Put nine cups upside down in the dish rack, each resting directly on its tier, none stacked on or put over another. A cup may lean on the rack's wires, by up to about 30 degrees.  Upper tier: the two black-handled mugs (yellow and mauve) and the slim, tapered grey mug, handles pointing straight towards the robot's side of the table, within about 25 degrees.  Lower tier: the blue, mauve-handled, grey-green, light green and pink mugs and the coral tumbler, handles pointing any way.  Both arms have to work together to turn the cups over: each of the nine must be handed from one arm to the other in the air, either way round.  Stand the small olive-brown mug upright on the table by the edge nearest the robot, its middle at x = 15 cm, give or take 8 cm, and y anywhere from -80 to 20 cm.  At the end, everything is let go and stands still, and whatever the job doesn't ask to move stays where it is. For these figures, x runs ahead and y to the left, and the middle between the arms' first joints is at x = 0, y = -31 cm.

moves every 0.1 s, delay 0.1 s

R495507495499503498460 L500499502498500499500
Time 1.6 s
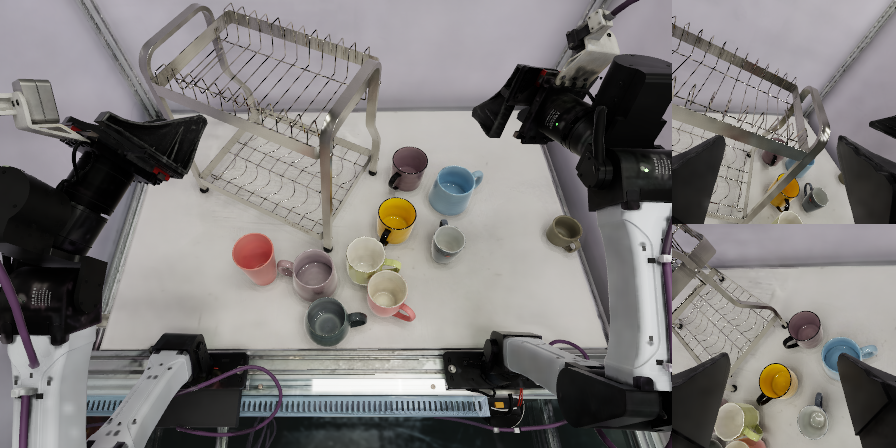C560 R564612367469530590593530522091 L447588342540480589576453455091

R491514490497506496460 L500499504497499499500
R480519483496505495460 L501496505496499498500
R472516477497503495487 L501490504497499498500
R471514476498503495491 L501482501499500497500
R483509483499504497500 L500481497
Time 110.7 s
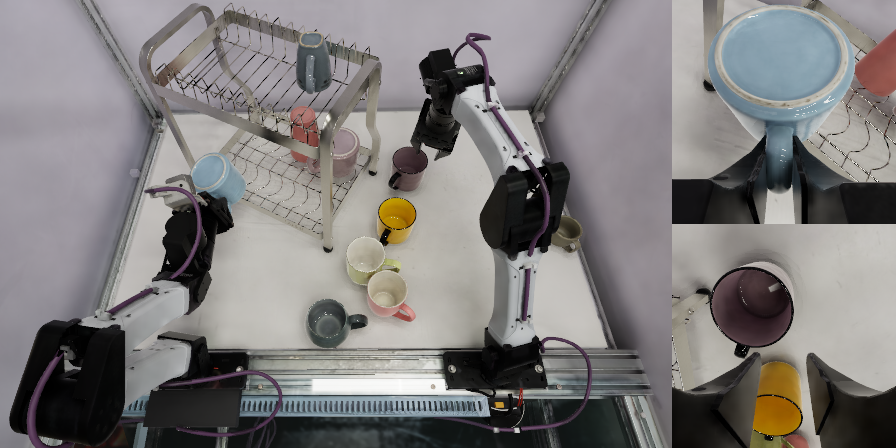C560 R551676398510592538593505463039 L430677370492517598595471513015

R505505502500499495500 L501475508511500499490
R503500501 L501475507511500498490
R501498501 L501476507510500498490
R500498500 L501476507510500498490
L501478506509500498490
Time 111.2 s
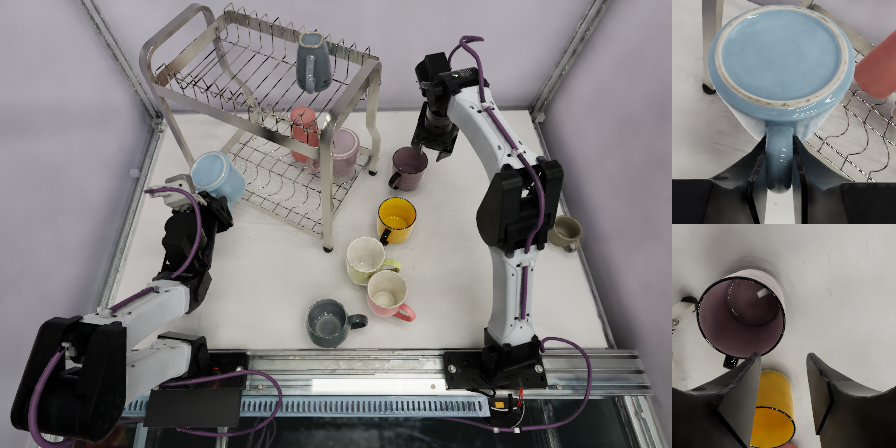C560 R553678399515591538593500464039 L430676370493515599595471511015

R499499499 L500480506508500499490
R499499499 L500484505506500499490
R499499499 L500488504505500499490
R500499499 L500492503
R499499499 L501495502
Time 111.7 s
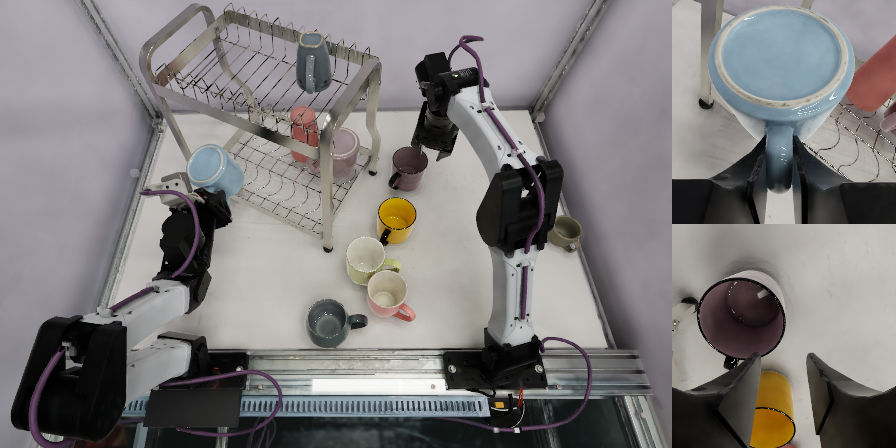C560 R553678399515591538593500464039 L430672372493508599595469509015

R499499499 L500497501
hold
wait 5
R498504503501501501500 L503497514500498503490
R498508508503501501500 L506495526500496506490
R498515509503500501500 L512501538499496508490
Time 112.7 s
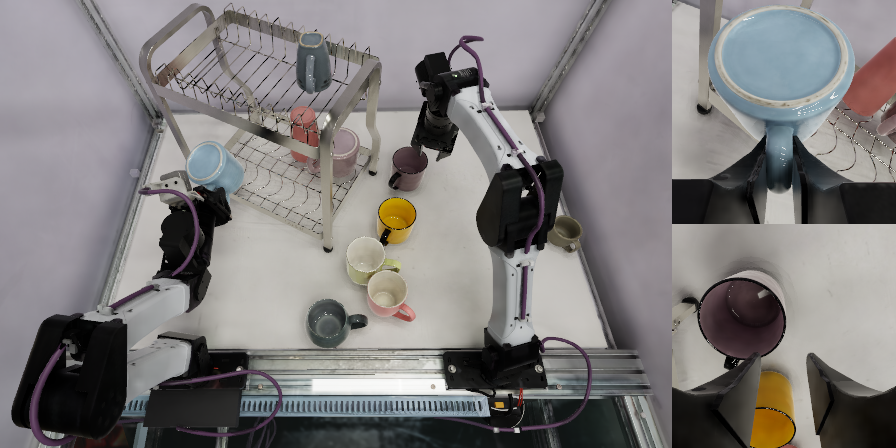C560 R553678400515591538593500464039 L430671374493507599595469509015

R498518508 L516506540498496509490
R498519508 L516508539497497509490
R498512507 L510504527498496508490
R499510507 L509503527499496507490
R499509506502501501500 L510506529498496508490
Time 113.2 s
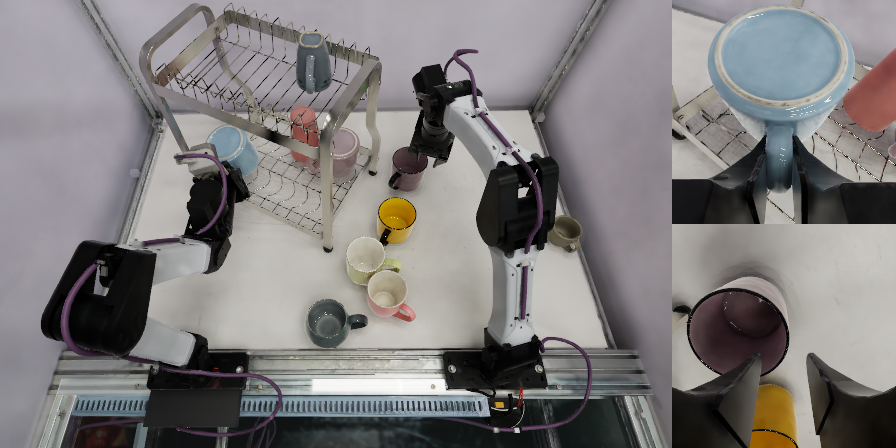C560 R553685401515591539593500464039 L437674389491511599597478511015

R500511505 L515512536496497509490
R500509504500501500500 L513513529495497508490
R501512503 L514514527494498508490
R501513503 L513515527493497508490
R502517503 L515518533491497509490
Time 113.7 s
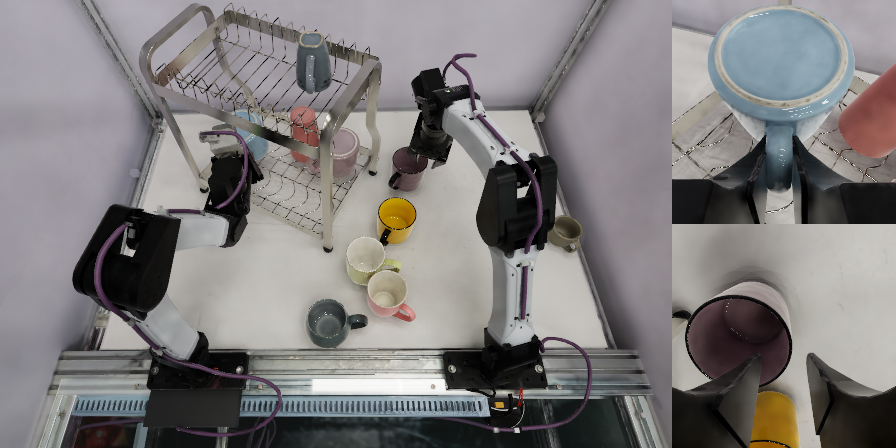C560 R552688402514591540593501464039 L443675402490512599598485512015

R502518502 L513520526490497509490
R502517502 L514521523488498509490
R502515503 L513519520488497509490
R502515503 L513516521488497508490
R502515502 L512516518489497507490
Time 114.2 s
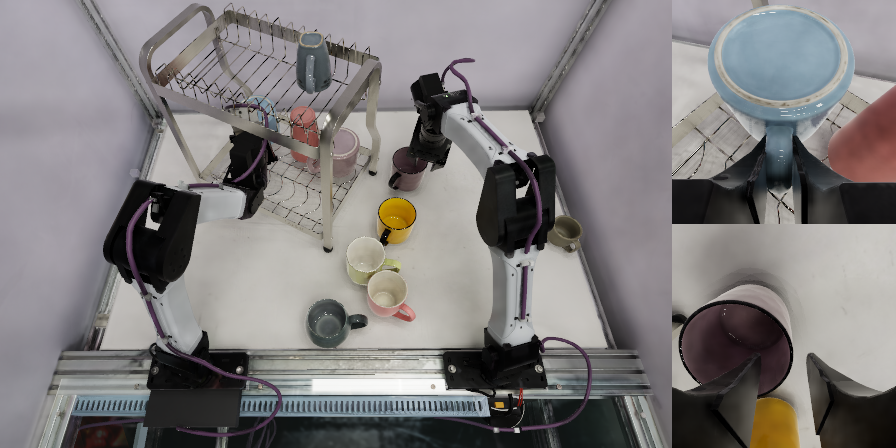C560 R552691402514591540593501464039 L450676416489516598599491513015

R503514502 L509518512489497507490
R503513501 L504519504490497507490
R503513501 L500523499491497506490
R503514501 L499524495493497505490
R503514501497501500500 L499524495494497504490
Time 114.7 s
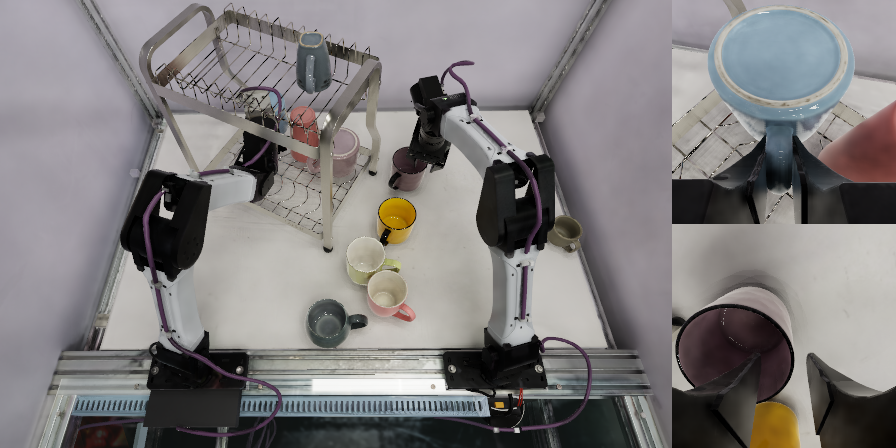C560 R552692402514590540593501464039 L454678423488521597599495513015

R503513501 L499522496496498504490
R503514502 L500519497497498503490
R504515502 L501516498498498503490
R504516502 L501514498499498502490
R504515502 L501509498
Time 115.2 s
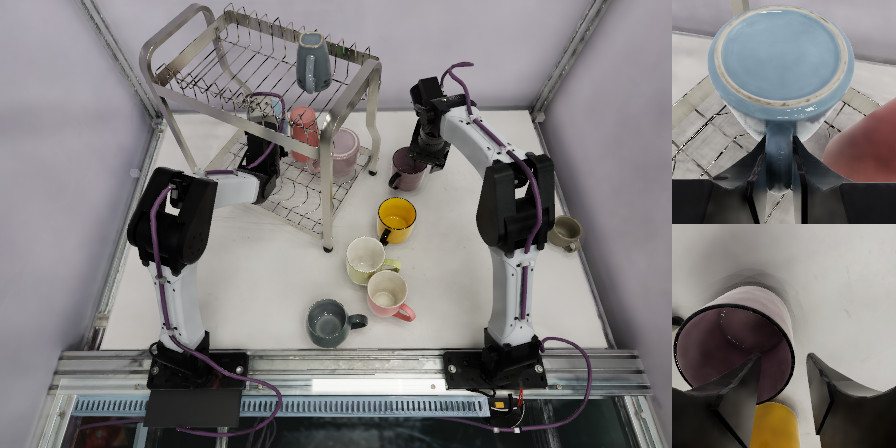C560 R552693402514590540593502464039 L454684423488525596599497514015

R503516501 L501505498
R504516501497501499500 L501503497
R504516501497501499500 L500503497
R504514500497501499500 L500503497
R502508500 L500503497
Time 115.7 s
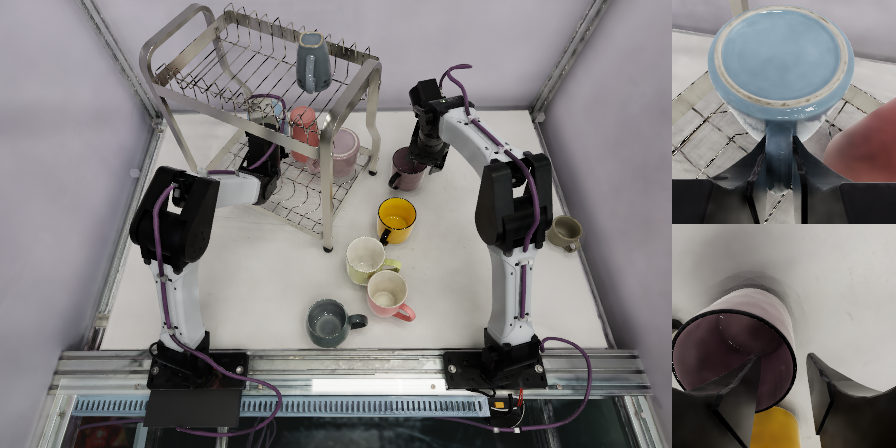C560 R552695402514591539593501464039 L454685423488525596599497514015

R502502500 L500504497
R502498501 L500504497
R502498501 L498504498
R501498500 L497503498
R501498500 L497503498
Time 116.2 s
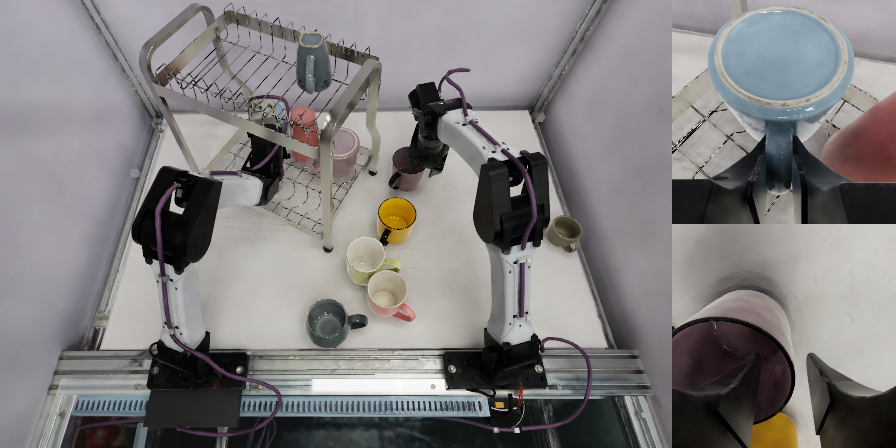C560 R552697402515591538593500464039 L454685422486524596599498515015

R500498500 L498503498
R500498500 L499503498
R500498500 L499503498
R500498500 L499503498
R500498500 L499503498
R500498500 L500503498
R500498500 L500503498
R500498500
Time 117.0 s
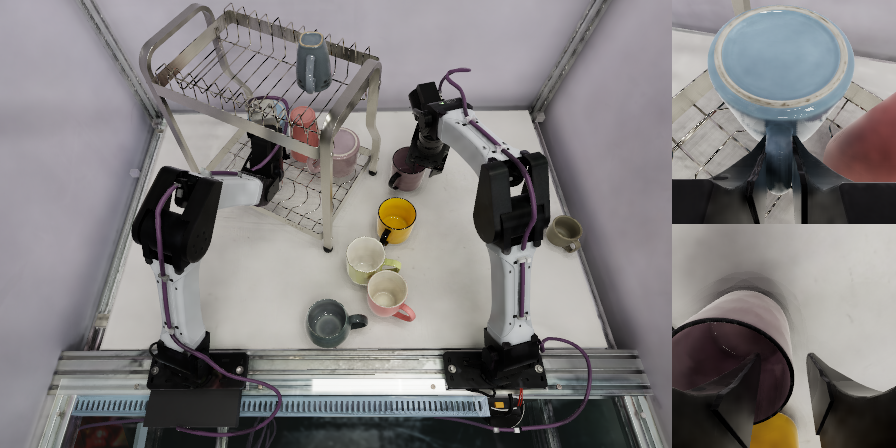C560 R553697402515591538593500464039 L454686422485524596599498515015

R500498500
R500498500
hold
R500498500501500500460 L500501499499500500524
R500498500501500500460 L500501499499500500524
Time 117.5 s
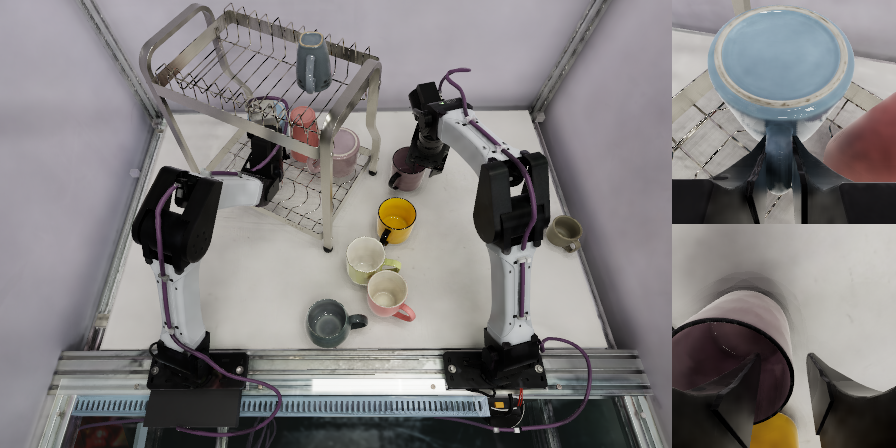C560 R553697402515591538593500464033 L454686422486524596599498515016

R500498500500500500473 L500501499499500501522
R499498500500499500495 L499508497496500502500
R500498500500499500495 L499510496495500502500
R499498500500499500495 L499510496495500502500
R500498500 L499510496495500502500
